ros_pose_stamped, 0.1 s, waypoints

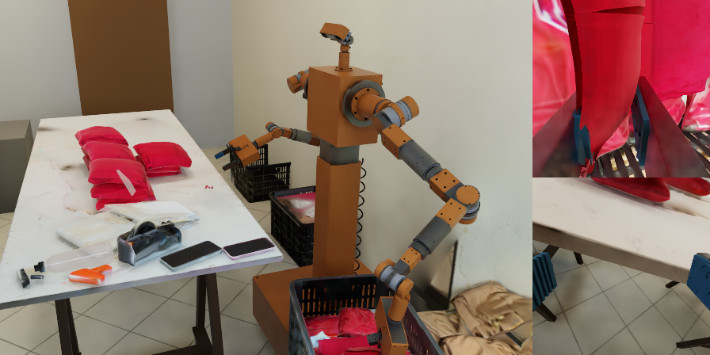R 379 -397 11, 92 -1 -38, 10 -96 27, 88. L 229 728 -235, -3 -30 -95, -32 -90 30, 18. Camera 950 1736 739, -32 -88 -34, -94 35 0
right_pose: {position: {x: 0.3792, y: -0.3965, z: 0.0111}, orientation: {x: 0.823, y: 0.120, z: 0.549, w: 0.086}}
right_gripper: {position: 0.0880}
left_pose: {position: {x: 0.2294, y: 0.7277, z: -0.2350}, orientation: {x: 0.975, y: -0.162, z: 0.008, w: 0.153}}
left_gripper: {position: 0.0177}

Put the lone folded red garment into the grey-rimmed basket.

right_pose: {position: {x: 0.3792, y: -0.3964, z: 0.0110}, orientation: {x: 0.823, y: 0.120, z: 0.549, w: 0.085}}
left_pose: {position: {x: 0.2300, y: 0.7268, z: -0.2343}, orientation: {x: 0.973, y: -0.163, z: 0.006, w: 0.161}}
left_gripper: {position: 0.0000}
